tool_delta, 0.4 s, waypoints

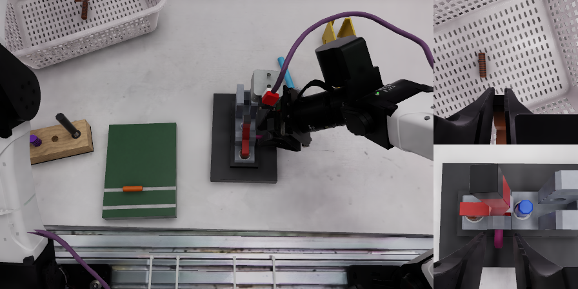R 76 619 256, -82 57 3, 4 0 100, 27. L -262 524 580, -2 79 62, 100 1 3, 12. Camera 690, -1 93 36, 100 1 0

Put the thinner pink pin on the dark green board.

R500500500500500500473 L499500504500501500488
